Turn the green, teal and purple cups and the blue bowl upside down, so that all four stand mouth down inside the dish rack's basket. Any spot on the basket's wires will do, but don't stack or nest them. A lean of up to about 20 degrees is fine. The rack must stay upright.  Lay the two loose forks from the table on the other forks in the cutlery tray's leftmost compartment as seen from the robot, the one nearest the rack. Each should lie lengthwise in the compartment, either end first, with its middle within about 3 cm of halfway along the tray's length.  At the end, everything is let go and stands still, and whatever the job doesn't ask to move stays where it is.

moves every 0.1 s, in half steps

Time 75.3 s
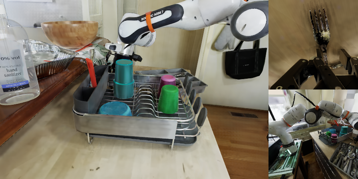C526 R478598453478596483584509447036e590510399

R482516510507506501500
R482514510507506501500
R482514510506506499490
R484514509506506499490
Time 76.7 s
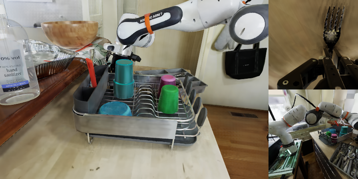C526 R476599454478596485583511445010e590511399

R546426530500520500490
R576398536496538500490
R617382532488554499490
R650376521482564501490
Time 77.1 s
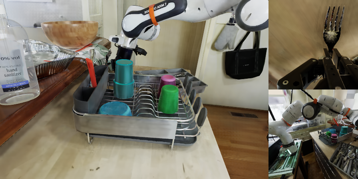C526 R480591461475596490574512434010e592502399

R679398494482558501490
R699428465483550498490
R718474428484536495490
R733514401482528492490
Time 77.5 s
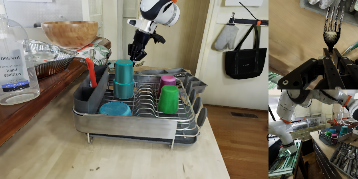C526 R501573468469595494552512415010e605476395

R741540386484522491490
R739542387485518492490
R727520398489516497490
R712490413492518502490
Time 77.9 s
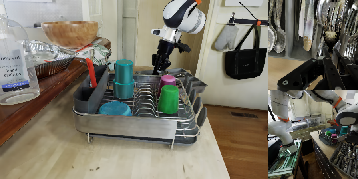C526 R531582458473596491541503409010e618461388

R690476427494522506490
R675472437495526507490
R626494448497518506490
R581516456498510505490
